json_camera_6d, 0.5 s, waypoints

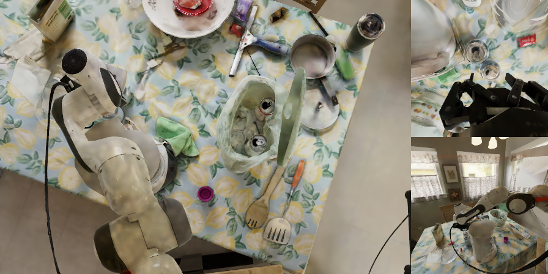R -291 -155 1445, 11 9 99, -55 -82 14, 88. Camera 1544, 1 -14 -99
{"arm": {"position": [-0.291, -0.155, 1.445], "rotation": [-0.825, 0.563, 0.035, -0.554, -0.821, 0.138], "gripper": 0.088}}

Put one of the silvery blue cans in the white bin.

{"arm": {"position": [-0.294, -0.156, 1.481], "rotation": [-0.829, 0.558, 0.038, -0.551, -0.826, 0.118], "gripper": 0.065}}
